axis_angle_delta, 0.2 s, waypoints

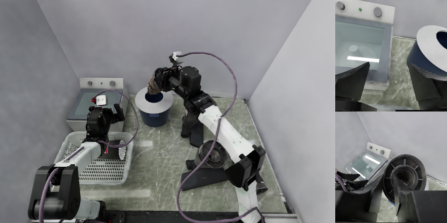R 502 95 396, 75 66 -5, 64 -74 -20, 22. L 458 331 205, 98 8 -16, 10 -98 14, 87. Camera -60 33 867, 63 2 -78, 6 -100 2

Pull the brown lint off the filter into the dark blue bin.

right position: 0.0 0.0 0.0; rotation: 0.43 -0.70 -0.56 0.6; gripper: 0.0
left position: 2.3 -5.8 5.0; rotation: 0.42 -0.49 -0.76 21.6
